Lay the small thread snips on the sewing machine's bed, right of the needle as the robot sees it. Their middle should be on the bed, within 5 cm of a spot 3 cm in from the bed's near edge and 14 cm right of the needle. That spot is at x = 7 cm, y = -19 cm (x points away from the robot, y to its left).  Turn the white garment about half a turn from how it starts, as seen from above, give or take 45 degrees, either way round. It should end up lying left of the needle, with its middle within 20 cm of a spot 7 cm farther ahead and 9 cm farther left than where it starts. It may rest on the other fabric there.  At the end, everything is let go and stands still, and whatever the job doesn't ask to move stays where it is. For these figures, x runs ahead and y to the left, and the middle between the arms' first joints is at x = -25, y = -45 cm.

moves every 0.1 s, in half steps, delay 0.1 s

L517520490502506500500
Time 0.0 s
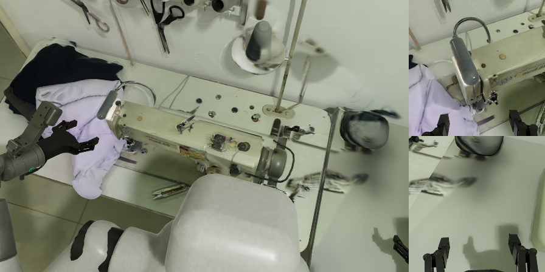C565 R633739292494556583600498508072e578704183 L424712353550557565580499439072e405703236

L536540481502514498500
L558566466501520496490e520480457
L571584458503526495490e520472453
L576596451499528496487
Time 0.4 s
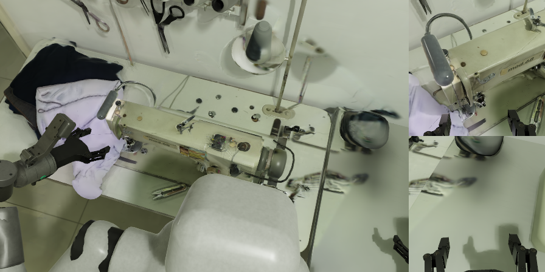C565 R633739292494556583600498508072e578704183 L435723347560554559570501428064e408702232

L575594455499526496492
L573594460501524496491
L571598462501524494495e492484497
L570600464499524494494e479488511
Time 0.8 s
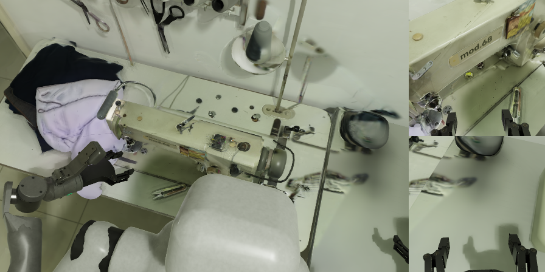C565 R633739292494556583600498508072e578704183 L450742340572550548555502417053e410701228

L565606463497524496500
L566602469499522496494
L565602471499522496495
L554582478499518496495
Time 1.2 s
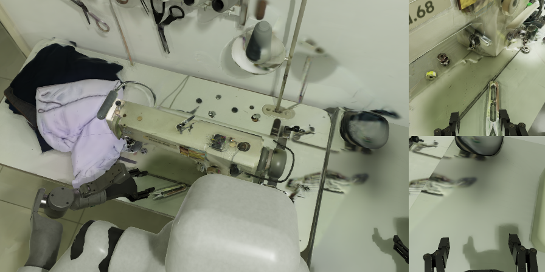C565 R633739292494556583600498508072e578704183 L464764332579550535540501408046e408703232

L540564484500512498500
L521532493500506498500
L508510499
hold
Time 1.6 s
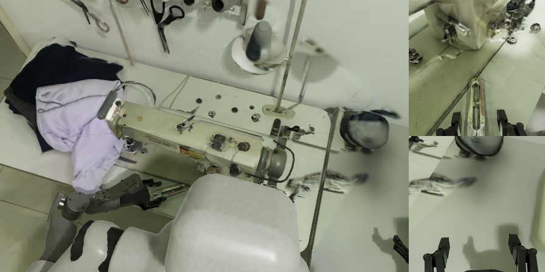C565 R633739292494556583600498508072e578704183 L469772330582549531535500407044e408707236

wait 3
L502500502
L504500501
L505502503
L505504503500502502500
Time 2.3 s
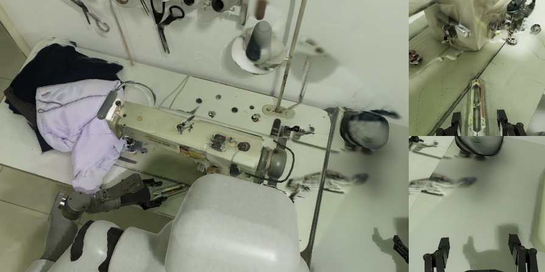C565 R633739292494556583600498508072e578704183 L469772331582548531535500406044e408708236

L505504503
L504502501
L504504501
L506504501
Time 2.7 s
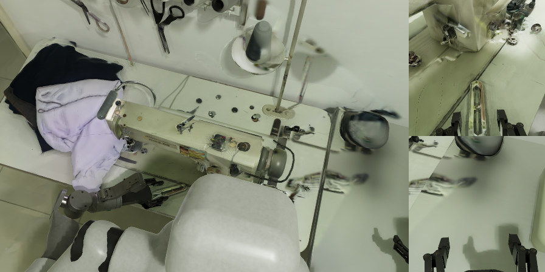C565 R633739292494556583600498508072e578704183 L470773331582549530534500406044e408708237

L506504503500502500500
L506504503
L505502503
L504502501
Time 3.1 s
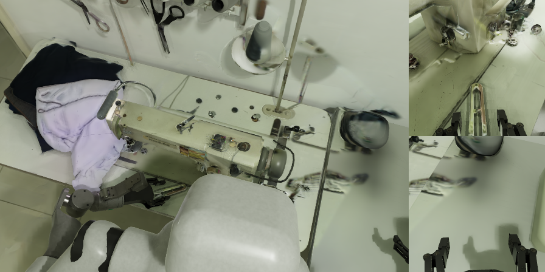C565 R633739292494556583600498508072e578704183 L472773332582549529534500406044e408709238

L504504501
L504504501
L504504501
L505504503500502500500
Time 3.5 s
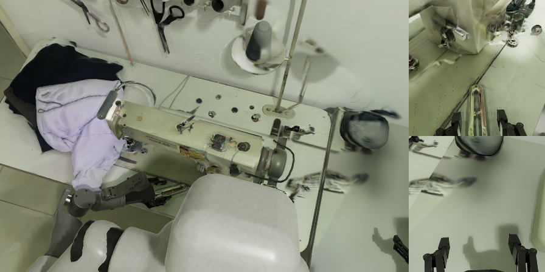C565 R633739292494556583600498508072e578704183 L472774332582549529533500406044e408710239

L506504503
L505504503
L504504501
L504504501
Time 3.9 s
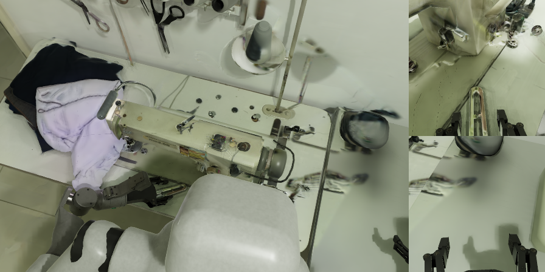C565 R633739292494556583600498508072e578704183 L474774332583548528532500405044e408710240

L504504501
L505504503500502500500
L505504503
L504502501
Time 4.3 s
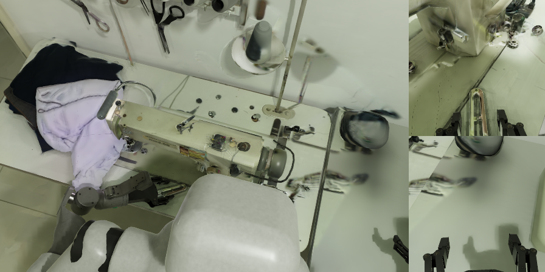C565 R633739292494556583600498508072e578704183 L475775333583548528532500405044e408711240

L504504501
L506504503
L506504503
L504504501500502502500
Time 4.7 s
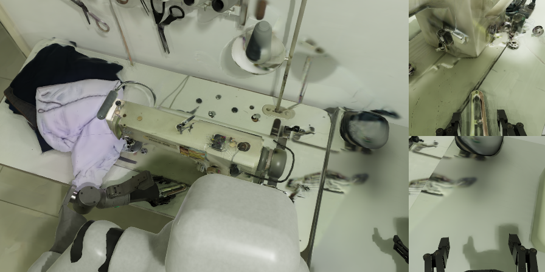C565 R633739292494556583600498508072e578704183 L476775333583548528531500405044e408712241

L504504501
L504504501
L504504501
L502506502
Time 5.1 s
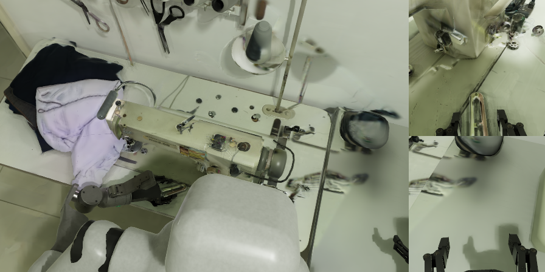C565 R633739292494556583600498508072e578704183 L477776333583549527531500405044e408712242

L502506502
L504506501
L504506501
L502506502500502500500
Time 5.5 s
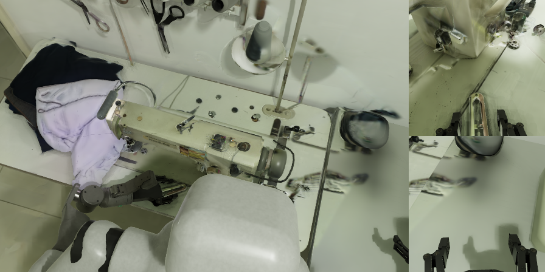C565 R633739292494556583600498508072e578704183 L477777334583549527530500405044e409713243

L502506502
L500506502
L500508500
L500508500
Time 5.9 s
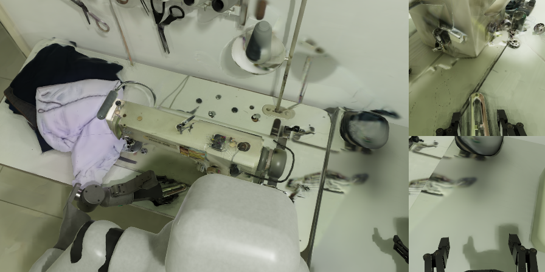C565 R633739292494556583600498508072e578704183 L477778334583549526530500404044e409714243

L500506500
L500506502
L500506502
L500506500
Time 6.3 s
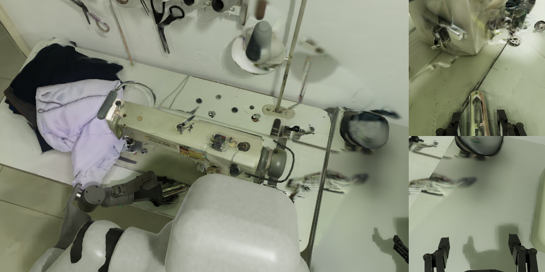C565 R633739292494556583600498508072e578704183 L477779334583549526530500404044e409714244

L500508500
L502508500
L502508500
L500500500
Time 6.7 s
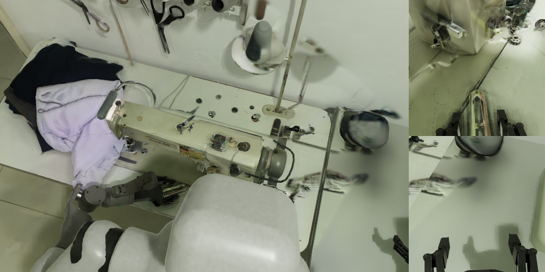C565 R633739292494556583600498508072e578704183 L478780334584548526529501404044e409714244

L500500500
hold
hold
L500500500502500500460
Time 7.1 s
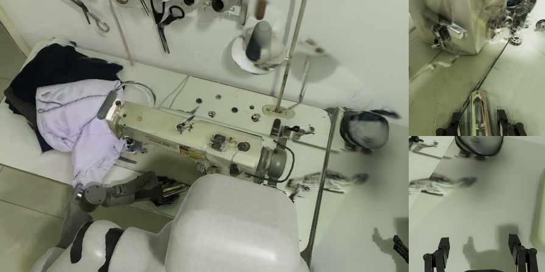C565 R633739292494556583600498508072e578704183 L478780334583549526530500404044e409714244

L500500500502500500460
L500502498500500500470
L500502498500500500484
L500502498500500500484
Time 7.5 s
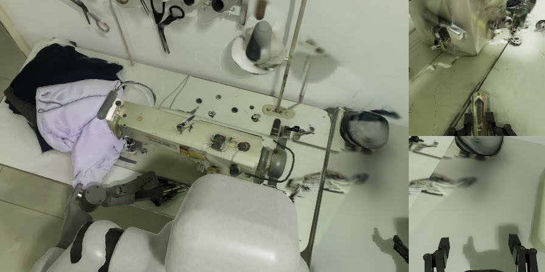C565 R633739292494556583600498508072e578704183 L478780334584548526529501404016e409714244

L500502498500500500484
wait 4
L499484504498496500490
L497466510498494500490
L496456531500482498490
L493460549500470498490
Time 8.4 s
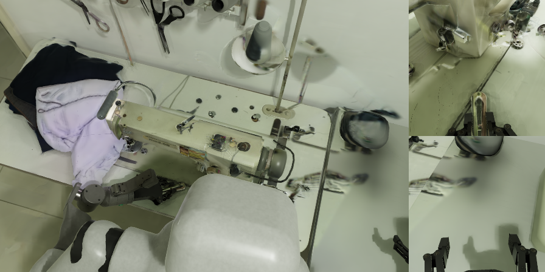C565 R633739292494556583600498508072e578704183 L477775337581549531536500407016e410714242

L492476556500466498490
L492486558502466498490
L495504551504474497490
L500516542504484499490
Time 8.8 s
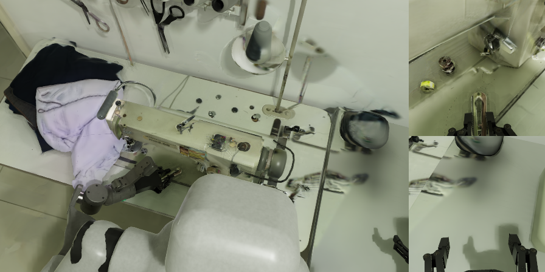C565 R633739292494556583600498508072e578704183 L474774348572549549557499418016e415716239

L502522526502492500490
L502520516
L501514510
L503504508
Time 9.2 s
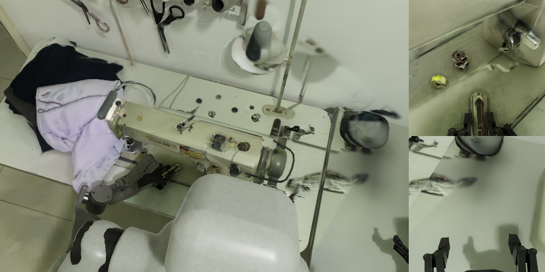C565 R633739292494556583600498508072e578704183 L474779351570549552560500420016e417719240

L503498506
L503498504
hold
hold
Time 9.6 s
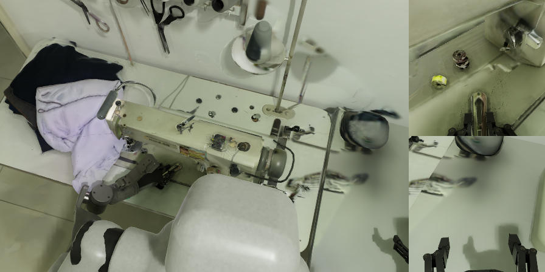C565 R633739292494556583600498508072e578704183 L474780351570549552560500420016e418720241

hold
hold
hold
hold
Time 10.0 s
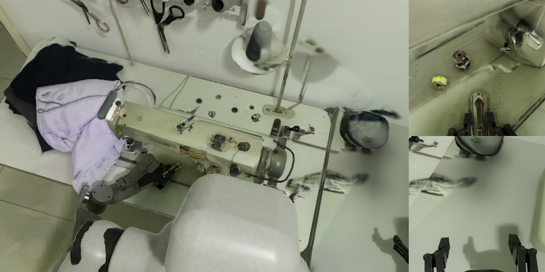C565 R633739292494556583600498508072e578704183 L474779351570549552560500420016e418720241

hold
hold
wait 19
L500500500500500500520
L500500500500500500520
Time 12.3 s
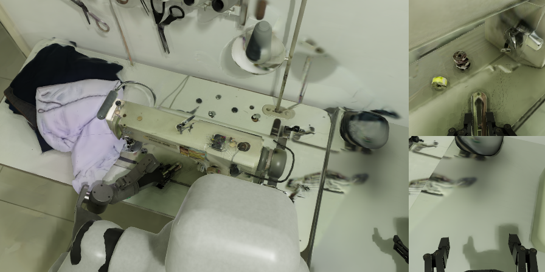C565 R633739292494556583600498508072e578704183 L474779351570549552560500420019e418720241

L500500500500500500516
hold
hold
hold
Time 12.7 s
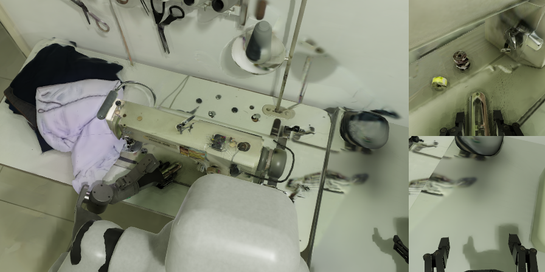C565 R633739292494556583600498508072e578704183 L474779351570549552560500420035e417719241

hold
L498490498
L495478497
L486466490
L480456485
L462452477498496502500
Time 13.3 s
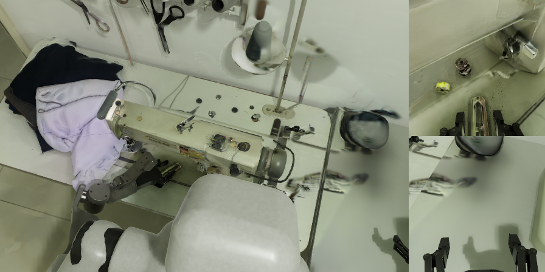C565 R633739292494556583600498508072e578704183 L472772350570548552560500420035e417717238

L449450471498494502500
L453462470498494502500
L460472477498494502500
L478486487
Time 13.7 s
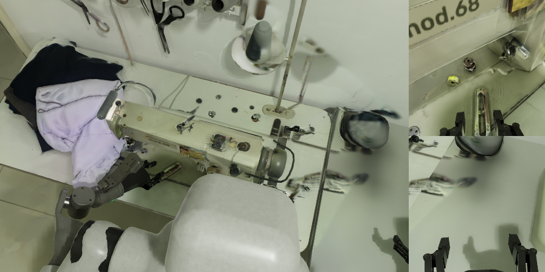C565 R633739292494556583600498508072e578704183 L464763345568549555563500423035e415711232

L491498493
L499502496
L499502496
hold
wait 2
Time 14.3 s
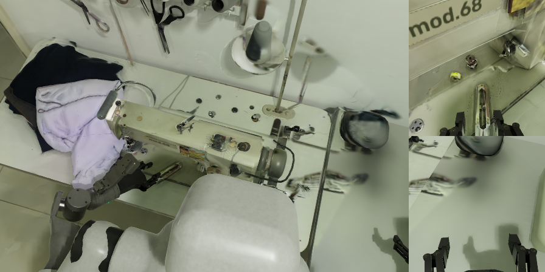C565 R633739292494556583600498508072e578704183 L463763345567549555564500423035e415709230

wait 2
L478484499499496504500
L456468500495490507500
L428448502493482509506
L408434503491476509506
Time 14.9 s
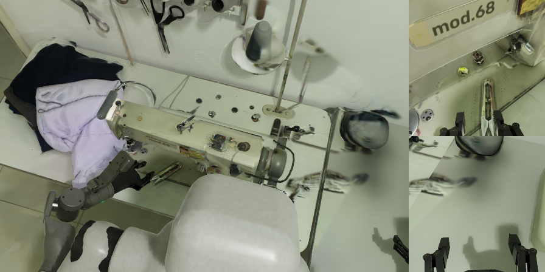C565 R633739292494556583600498508072e578704183 L455757345561554558569499428037e415706228

L392442511488472514511
L388454520484470516508
L387468532480470517512
L386478540478470517509
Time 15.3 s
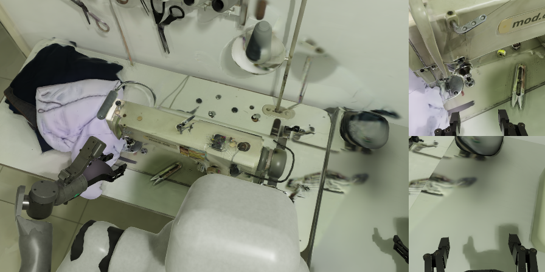C565 R633739292494556583600498508072e578704183 L432748347542567561584498445050e411703229

L388486550476470515513
L391492556474468516509
L406506564470470516509
L423516569468472515505
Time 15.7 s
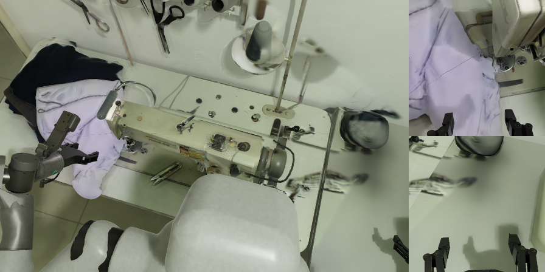C565 R633739292494556583600498508072e578704183 L409748357519584551594499467064e399700245

L440530575465474511506
L437548569458474514500e419366659
L442550559458476514500e449386653
L445544554462480515500e474402647
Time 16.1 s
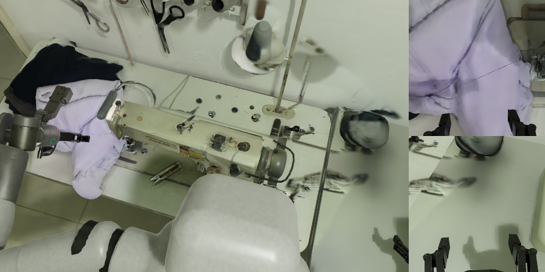C565 R633739292494556583600498508072e578704183 L400755370508594533599497484070e386687268

L462522532479490511500e492444584
L483504510497498505500
hold
hold
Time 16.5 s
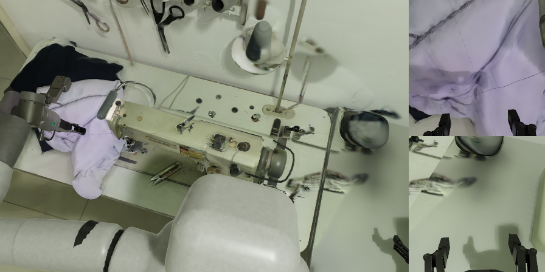C565 R633739292494556583600498508072e578704183 L396758374503597525599500488070e384678282

hold
hold
L501506506500500502464
L502516512500498502464
L502522514500500500477
